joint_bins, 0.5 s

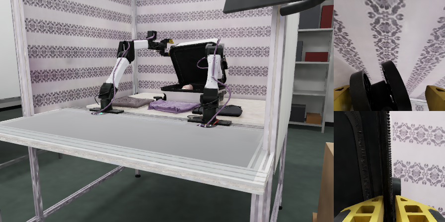R joints 12 126 73 83 5 -12, 569 -193 289, 86 10 49, 4 -99 14, 9. L joints 1 132 137 -11 29 -91, 650 202 364, 85 -51 -11, 13 0 99, 70. Camera -1213 -687 312, 88 44 -20, 45 -89 0

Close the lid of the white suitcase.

128 128 128 128 128 128 0 128 127 127 129 128 128 189
